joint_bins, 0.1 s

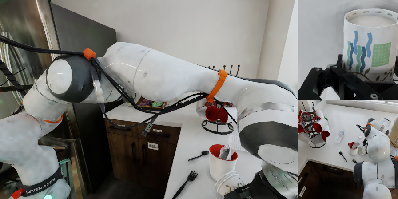R joints -39 49 -22 -67 37 94 -134, 486 -493 34, 14 42 -90, -93 37 3, 79. Camera 130 -565 426, 56 79 -27, 81 -59 -5

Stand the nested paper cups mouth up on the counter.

125 128 129 131 130 124 130 231
